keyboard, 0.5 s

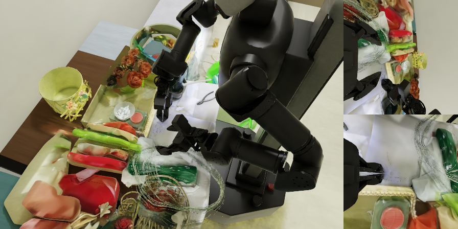R -50 1247 762, -5 96 -26, -99 -1 15, 1. L -51 1091 577, -71 59 38, 48 1 87, 92. Camera 1264, 0 84 54, 100 0 0

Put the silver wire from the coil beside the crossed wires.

R> a1 r1 s1 z17
